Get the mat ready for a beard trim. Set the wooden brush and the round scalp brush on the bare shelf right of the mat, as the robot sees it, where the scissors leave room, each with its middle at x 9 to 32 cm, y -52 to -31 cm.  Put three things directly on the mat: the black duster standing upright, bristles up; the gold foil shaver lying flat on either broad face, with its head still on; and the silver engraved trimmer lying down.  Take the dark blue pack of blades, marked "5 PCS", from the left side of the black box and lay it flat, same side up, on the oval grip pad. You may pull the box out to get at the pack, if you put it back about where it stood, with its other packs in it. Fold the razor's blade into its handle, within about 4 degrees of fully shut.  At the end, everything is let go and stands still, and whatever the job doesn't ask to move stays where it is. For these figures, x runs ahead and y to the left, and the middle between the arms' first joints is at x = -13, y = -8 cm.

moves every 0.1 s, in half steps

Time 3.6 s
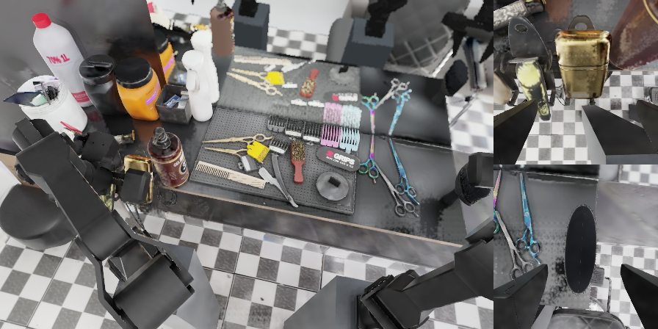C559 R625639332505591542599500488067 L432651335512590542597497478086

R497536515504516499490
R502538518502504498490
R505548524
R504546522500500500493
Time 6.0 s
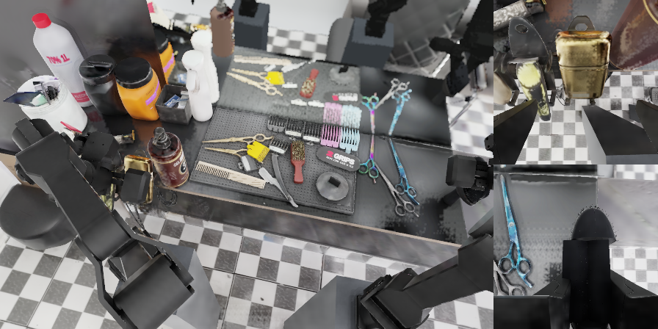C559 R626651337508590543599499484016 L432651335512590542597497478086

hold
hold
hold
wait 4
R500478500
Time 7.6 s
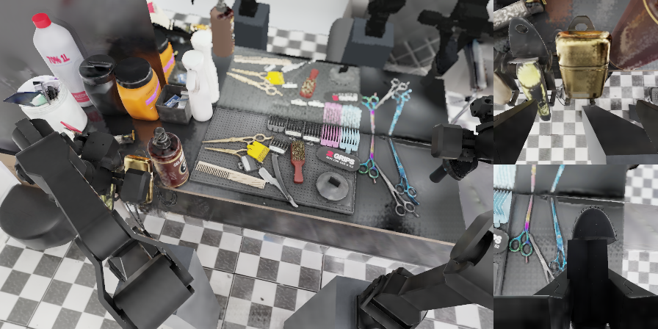C559 R607633344505591542599500490016 L432651335512590542597497478086

R370494554502488500500
R370494554502488500500
R370494556502488502500
R370494556502490502500
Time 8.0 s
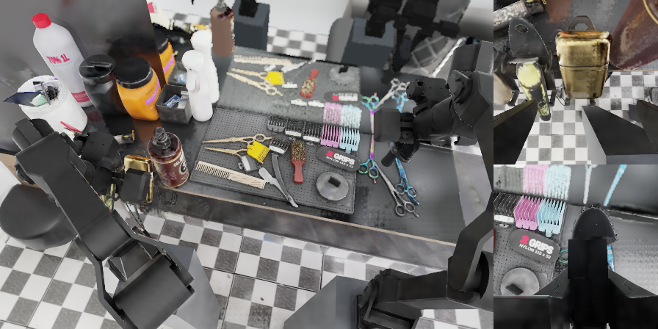C559 R581633355501591542600500499016 L432651335512590542597497478086

R368494555502488500500
R368492557502488500500
R370492556502488500500
R370494556502490502500
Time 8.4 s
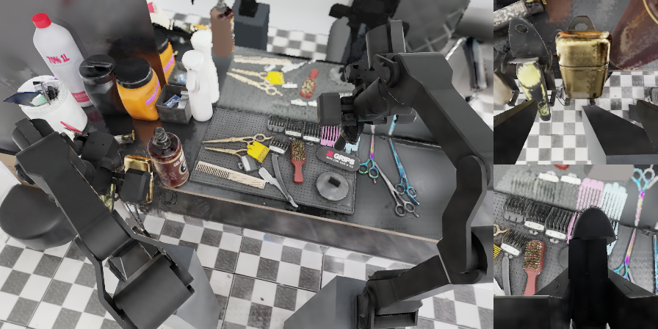C559 R554633366498591542600499507016 L432651335512590542597497478086

R370492554502488502500
R370492554502488502500
R368490555502488502500
R368490555502488502500
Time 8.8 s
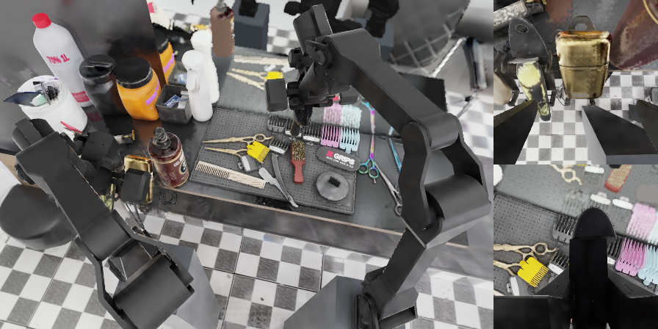C559 R528633376494590542599499516016 L432651335512590542597497478086

R368490555502488502500
R374500553502488502500
R382510552502490502500
R409532546502494502500
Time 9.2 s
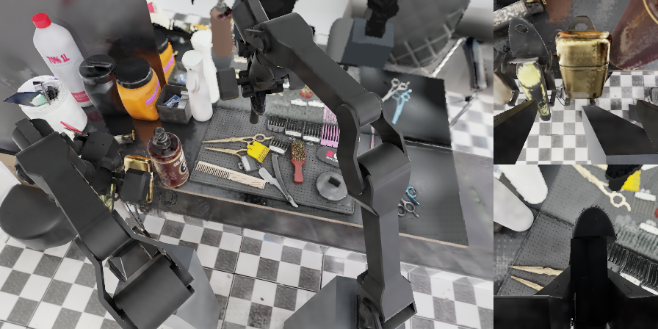C559 R503635386490590542597499524016 L432651335512590542597497478086

R432544538
R459546529
R470540522
R482528514
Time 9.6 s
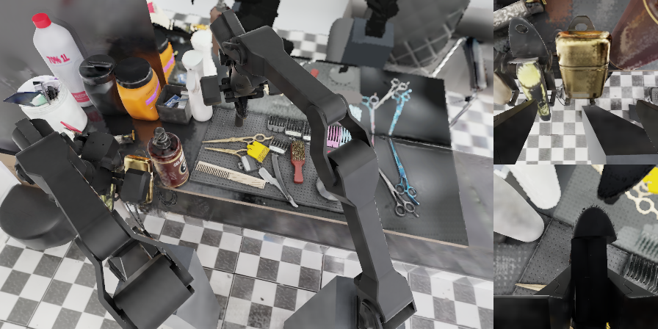C559 R495645391490590542597499524016 L432651335512590542597497478086

R489518508
R495514505
R496518503
R498510502
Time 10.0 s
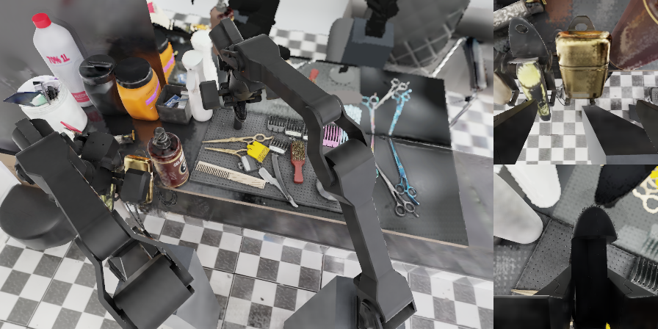C559 R494649392490590543597499524016 L432651335512590542597497478086

hold
R498500500500500500538
R498500500500500500538
R498498500500500500525
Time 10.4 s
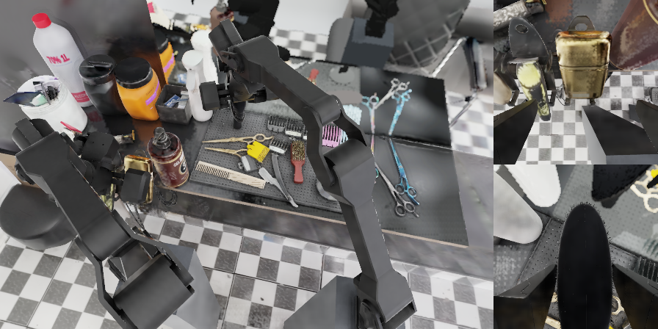C559 R494650392491590542597499524052 L432651335512590542597497478086

R500494502
R500496502
hold
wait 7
R502482489
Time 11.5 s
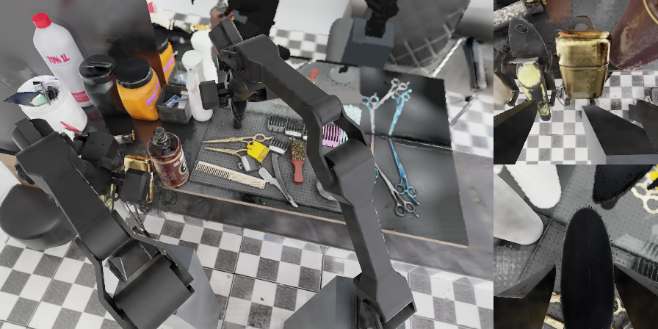C559 R494649392490590543597499524051 L432651335512590542597497478086

R505464483
R508444470
R509434462
R521454449
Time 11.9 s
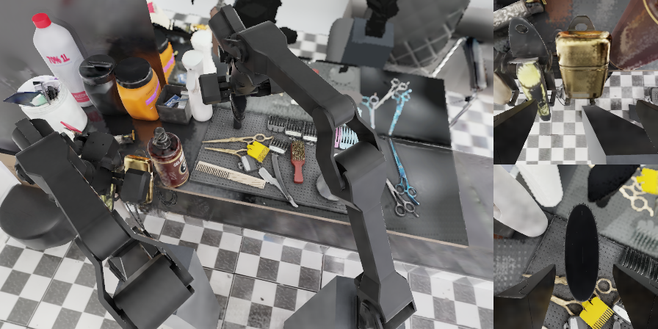C559 R496638386490590543597499524051 L432651335512590542597497478086

R529478441
R544504422
R556514410
R559520405
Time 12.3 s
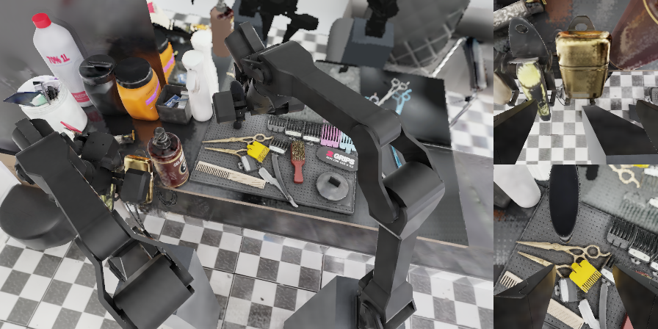C559 R506638370490590543597499524051 L432651335512590542597497478086

R557518407
R543520428498500498500
R529522451
R518530468485492495506
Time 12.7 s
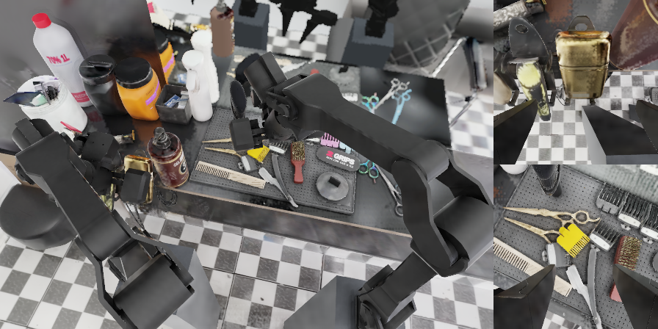C559 R514641357491591541597499524052 L432651335512590542597497478086

R513536475474484491506
R507548486461476487509
R503564493456474484506
R500554500463478487506
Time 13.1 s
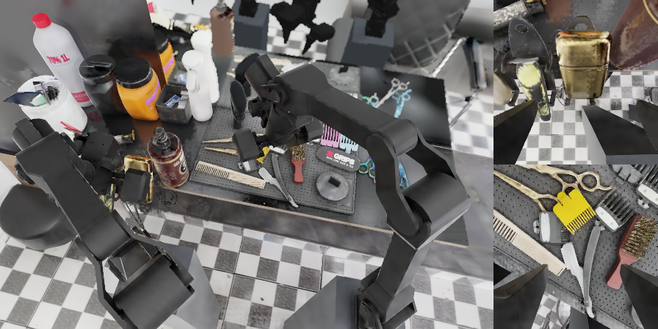C559 R515651354495599515592499539064 L432651335512590542597497478086

R500540500474484491500
R498518500487492496500
R500506500
hold
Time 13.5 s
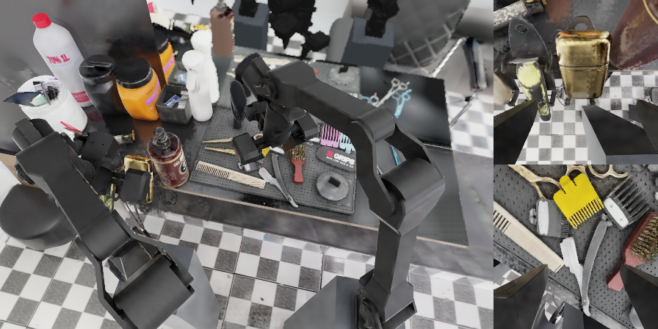C559 R515655354498600507590499544064 L432651335512590542597497478086

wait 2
R500524500
R498544502
R498564502
R496568503
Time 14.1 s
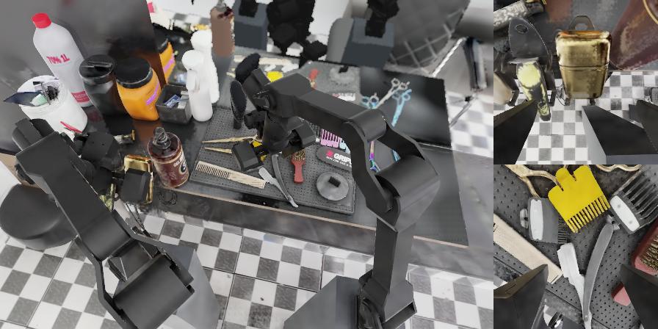C559 R515662354498600506590499544064 L432651335512590542597497478086

R496558503
R498544502
R498528502
R500520500
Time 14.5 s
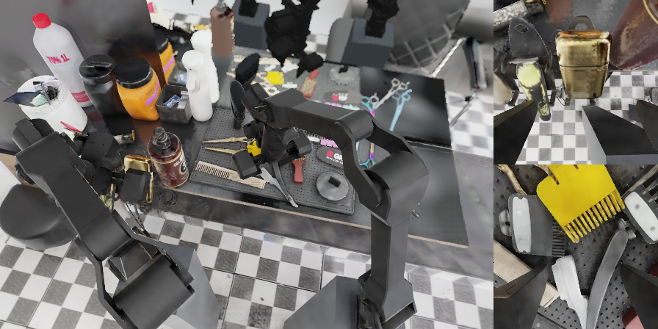C559 R515672355498600506590499544064 L432651335512590542597497478086

R500510500
R500504500
hold
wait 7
R504502501498506500495
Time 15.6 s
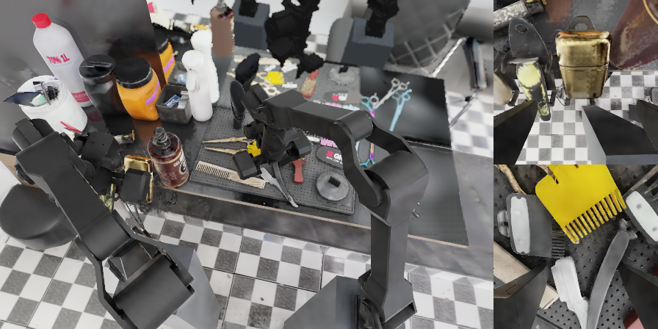C559 R515672355497600506590500543063 L432651335512590542597497478086

R509502502498510500495
R507502503500508500493
R506502501500508500492
R509502502500510500492
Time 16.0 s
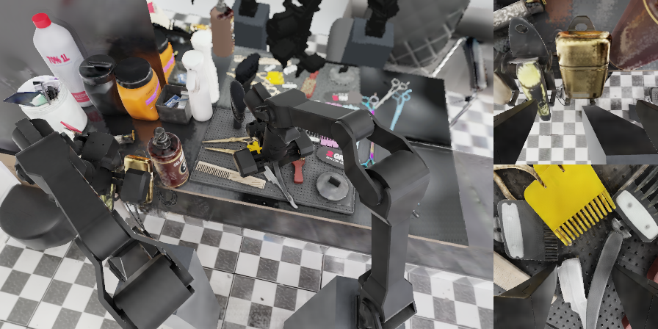C559 R516672355497600507593500538047 L432651335512590542597497478086

R506502501500508500500
R508504498500508498492
R510504500498510498492
R508502500498508498493
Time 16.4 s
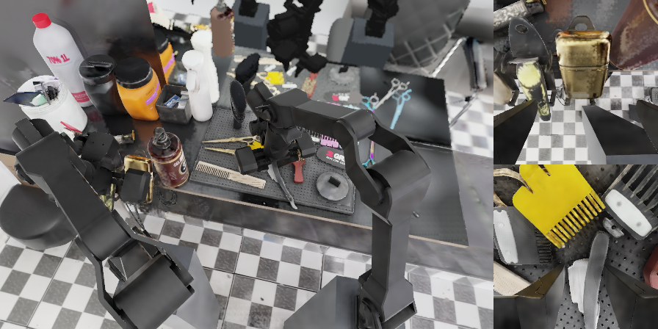C559 R516672356497600507595500532036 L432651335512590542597497478086

R506502501498508500492
R513502502500510498492
R506502499500508500500
R502502498500504500492
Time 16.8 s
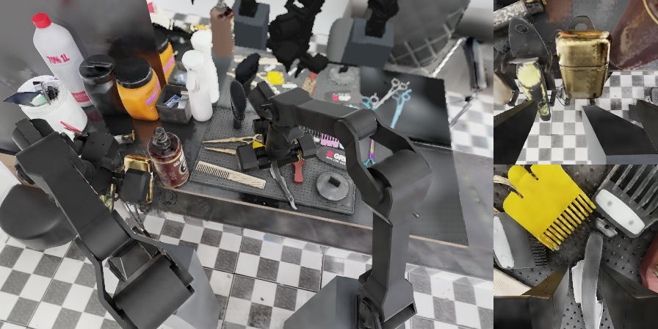C559 R517672356498600507596500527025 L432651335512590542597497478086

R504504497498500498495
R504504497498500498492
R502502498500500500492
R502502498500500500495
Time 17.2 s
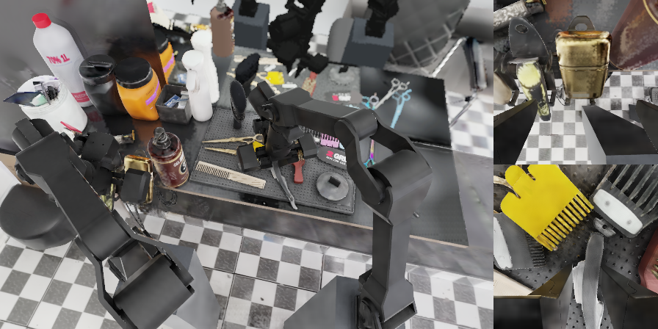C559 R518672357498600507596500527021 L432651335512590542597497478086

R502502498498500500492
R502502498498500498495
R502502498500500498495
R500502500500500500506
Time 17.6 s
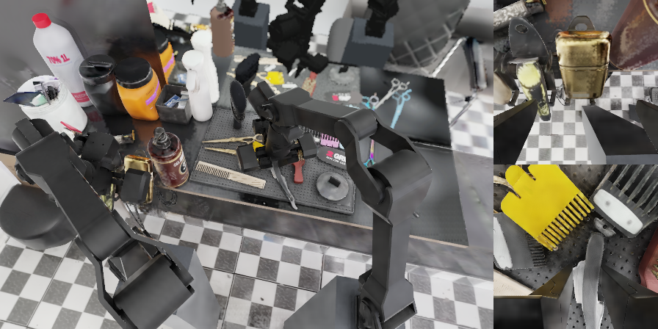C559 R518672357498600507596500527020 L432651335512590542597497478086

R502502500
hold
hold
hold
R500502498500500498514
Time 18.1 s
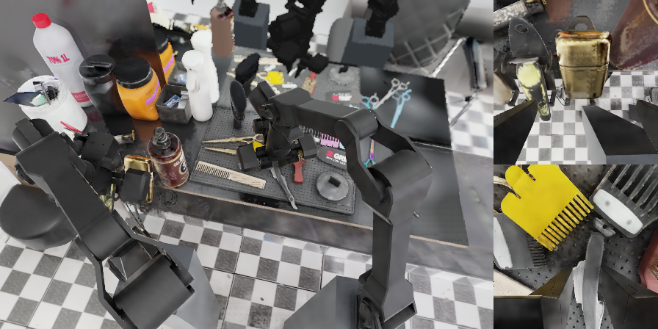C559 R518672357498600507596500527022 L432651335512590542597497478086

R500502498500500500510
R500500500500498500505
R504500501
hold
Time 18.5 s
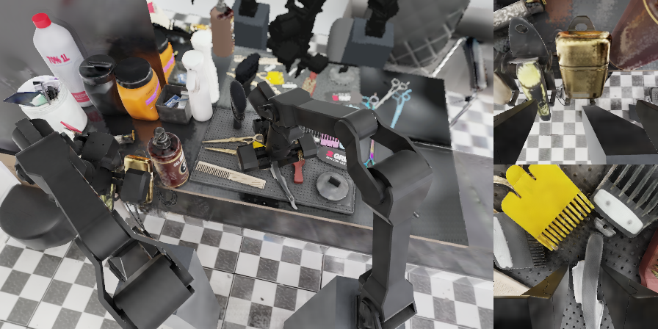C559 R518672356498600507596500527027 L432651335512590542597497478086

hold
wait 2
R502482498
R502464498
R505446497
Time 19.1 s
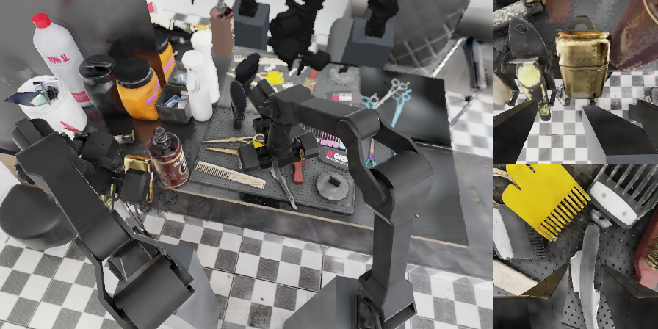C559 R518669355499600505596500527028 L432651335512590542597497478086

R510436498
R516448497502508502506
R518464497502514502506
R538468495504530501514
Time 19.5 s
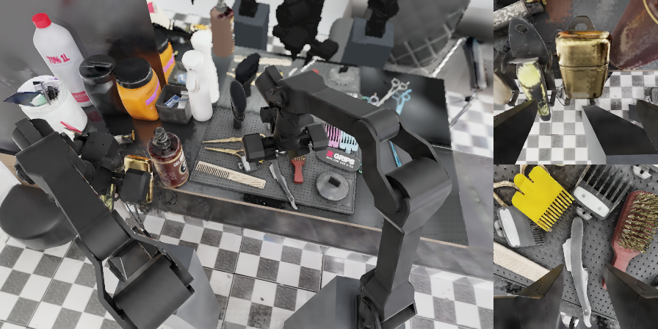C559 R522660355499600507598500520037 L432651335512590542597497478086

R555464491506542501511
R551468492504538501511
R540476494504528501500
R518486497502514502500
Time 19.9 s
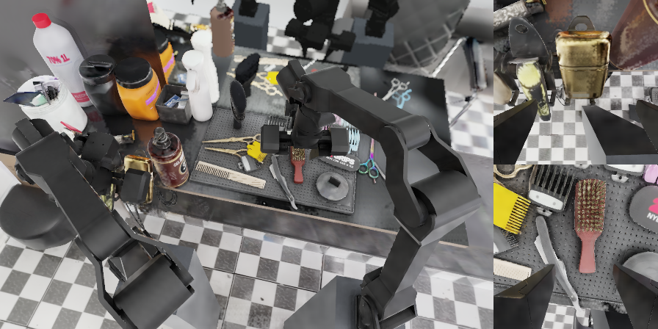C559 R531655353501600509600500497051 L432651335512590542597497478086

R506492499
R498496502
R498496502
R498496502
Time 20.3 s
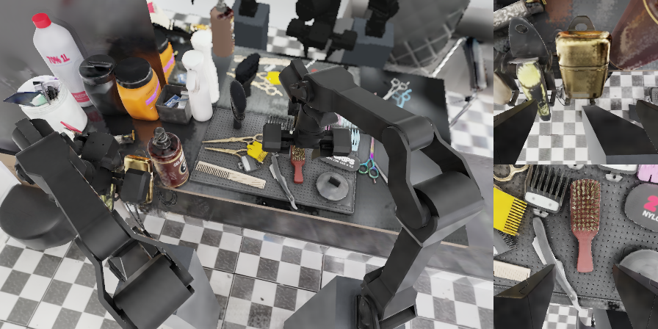C559 R532655353501600509600500495051 L432651335512590542597497478086

hold
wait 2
R505520503502498500494
R509544504502498500494
R507564507500498498488
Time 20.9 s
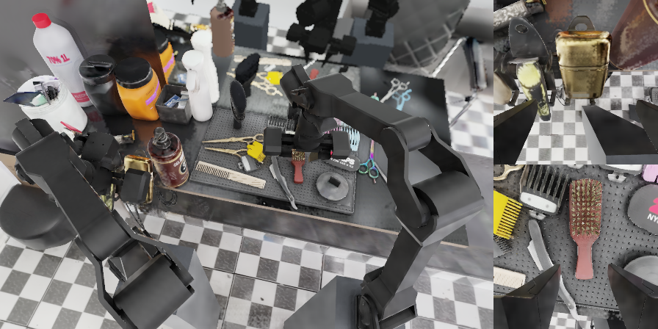C559 R532660354500599511600500496040 L432651335512590542597497478086

R504572507498500498489
R501562506500500500495
R501550504500500500506
R500526502500500500488
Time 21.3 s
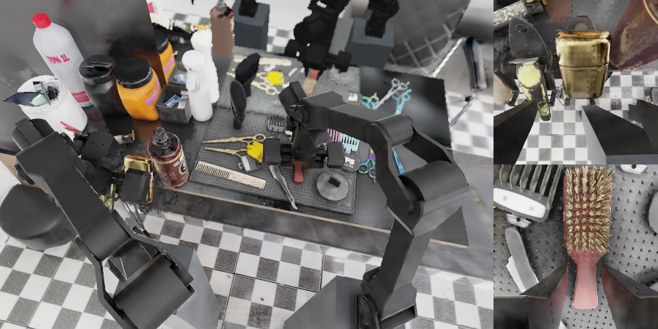C559 R533670355501599511600500496029 L432651335512590542597497478086

R502510500498500500488
R502502498498500500488
R500500500500500500490
R500502500500500500494
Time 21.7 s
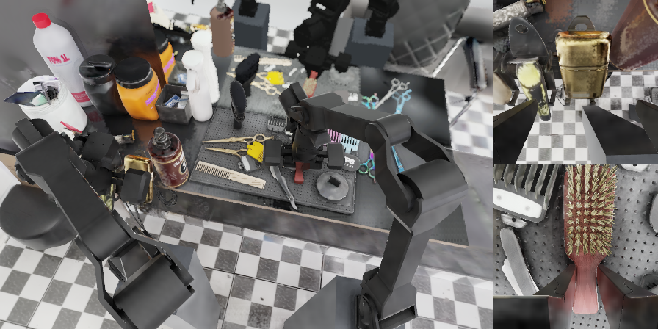C559 R533671355501599510600499496016 L432651335512590542597497478086

R500502500500500500491
R502502498500500500495
R500500500500500500495
R500500500500500500495
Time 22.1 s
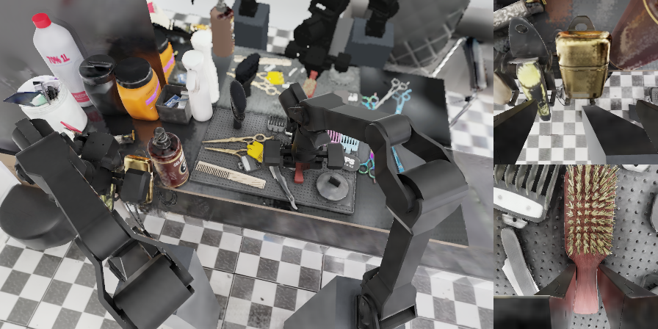C559 R533671355501599510600500496015 L432651335512590542597497478086

R500500500500500500504
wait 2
R500480500
R500460498
R502436502
R508426498
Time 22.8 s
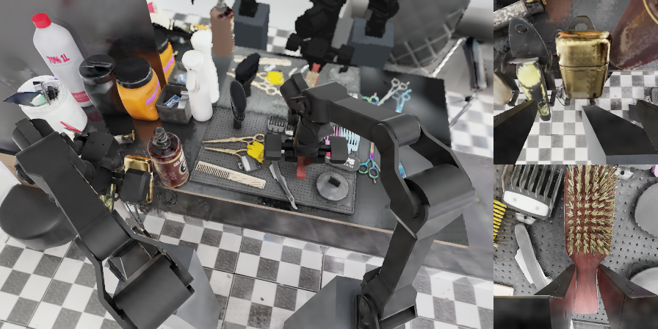C559 R533665355501600510600499496015 L432651335512590542597497478086

R529434500502502500500
R551452498
R587476497500506500500
R611488496500506500500
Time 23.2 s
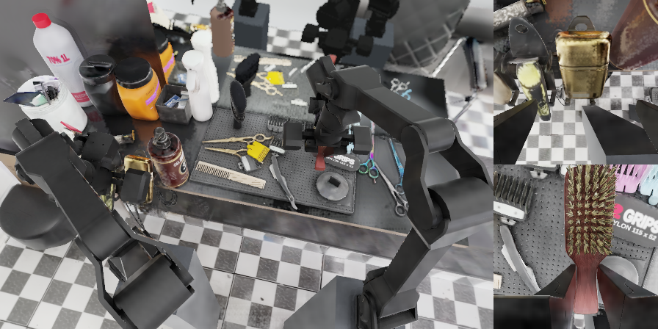C559 R546655355501600510600499493015 L432651335512590542597497478086

R631500494500508500500
R636502496502508500500
R640502495502508500500
R640502495500508498500
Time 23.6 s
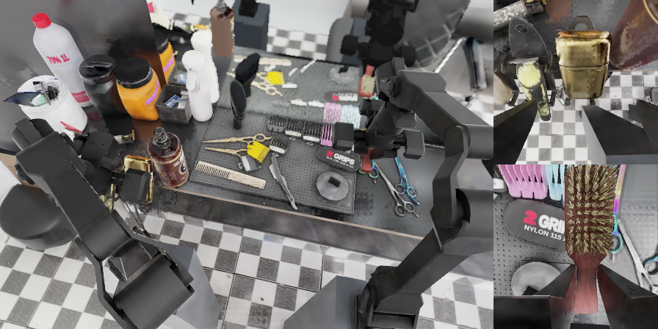C559 R574655354502599510599500488015 L432651335512590542597497478086

R642502494500508498500
R640500495500508500500
R636504496500506500500
R631508494500506500500
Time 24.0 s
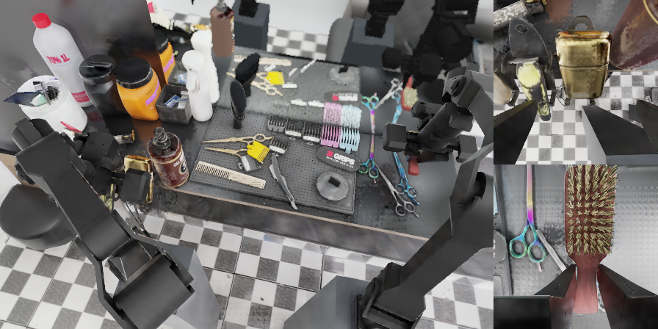C559 R601656353502600509598500482015 L432651335512590542597497478086

R605526496
R580540494502504500500
R550554496
R534558497
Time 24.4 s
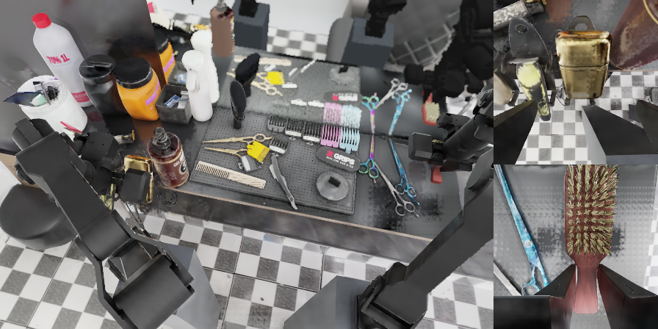C559 R616665352502599510598500480015 L432651335512590542597497478086

R520548498
R514532499
R506524501
R502526500
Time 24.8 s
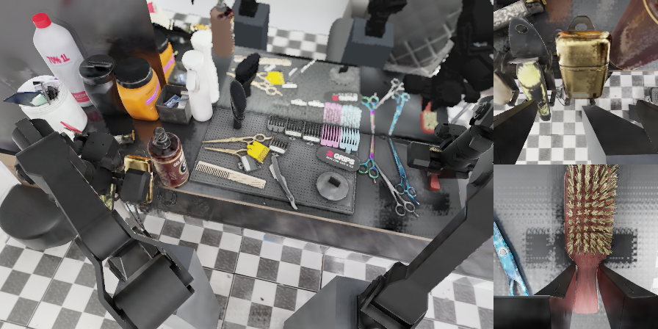C559 R618672351502599510598500480015 L432651335512590542597497478086

R502516500500500498522
R502504502500500498522
R500500502500500500514
hold
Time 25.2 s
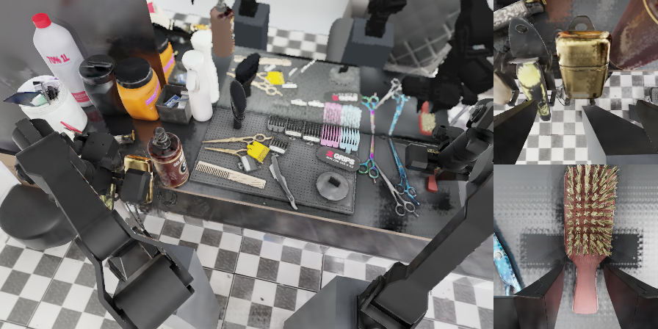C559 R618673351502599510598500480035 L432651335512590542597497478086

hold
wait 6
R500480498
R499462494
R496436493
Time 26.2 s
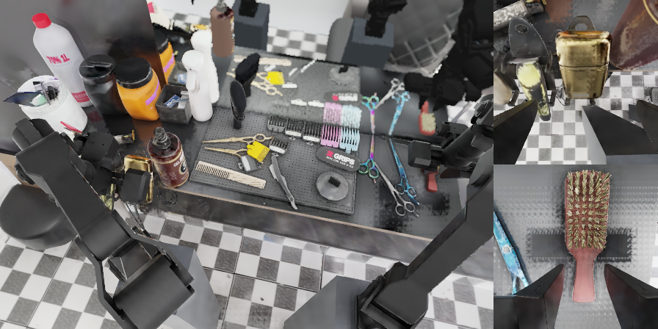C559 R618668351502600510598500480035 L432651335512590542597497478086

R492422489
R482432491
R472452491500504500500
R452468493498524502500
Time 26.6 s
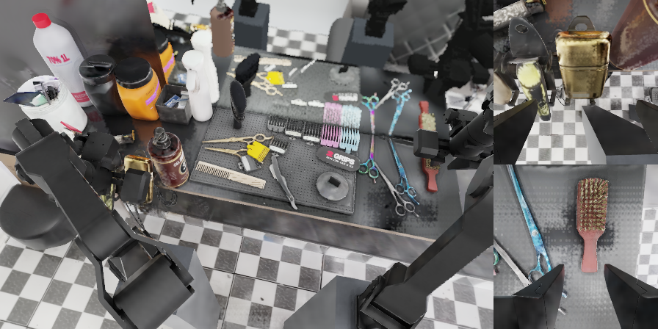C559 R615657350502599510598500480035 L432651335512590542597497478086

R435474490497542505500
R404482488497558507508
R381488487495564507508
R367488488495568507508
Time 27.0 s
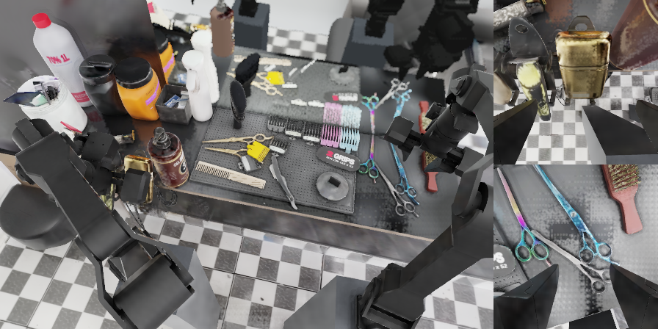C559 R594652348502600506581502442045 L432651335512590542597497478086

R365488486495570507500
R365488486495570507507
R365488486495570505505
R379488487497564505506
